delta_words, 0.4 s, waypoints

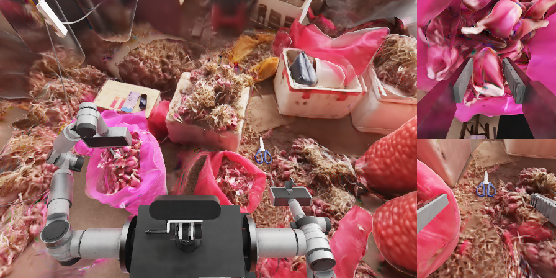R 376 1107 417, 3 61 79, 100 -5 -1, 92. L -365 921 459, 0 100 -1, 100 0 5, 32. Camera 1437, 2 86 50, 100 -2 0

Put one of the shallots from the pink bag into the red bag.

R right 0 L right 137 up 50 near 23 tipaway 1 cw 16 tipright 15 close 32
